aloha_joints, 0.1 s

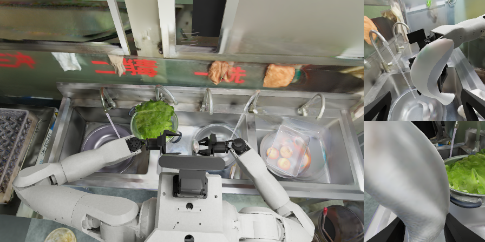R joints 4 -43 22 119 -34 -17 55, 371 -40 163, -1 99 -16, 99 -2 -14, 43. L joints 43 72 -77 -127 47 -18 25, 362 48 231, 7 -100 -6, -98 -6 -19, 84. Camera -27 22 1310, 43 1 -90, 4 -100 0
[0.755, 1.264, -1.345, -2.214, 0.815, -0.319, 0.430, 0.93, 0.064, -0.757, 0.389, 2.086, -0.595, -0.292, 0.960, 0.48]

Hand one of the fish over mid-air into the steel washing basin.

[0.755, 1.264, -1.345, -2.214, 0.815, -0.319, 0.430, 0.93, 0.106, -0.678, 0.372, 2.099, -0.660, -0.289, 0.952, 0.44]
